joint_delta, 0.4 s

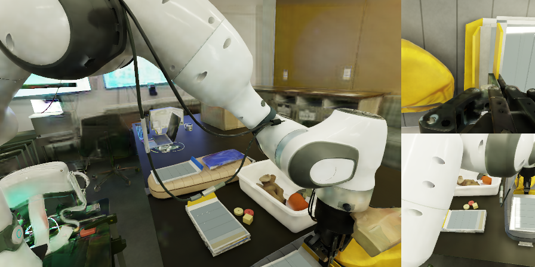R joints -26 52 8 -84 -6 134 -106, 666 -233 118, -2 3 -100, -100 3 2, 3. Camera 299 -452 546, 34 89 -29, 92 -38 -7

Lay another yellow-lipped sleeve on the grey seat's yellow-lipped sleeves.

R508520497519479513525497
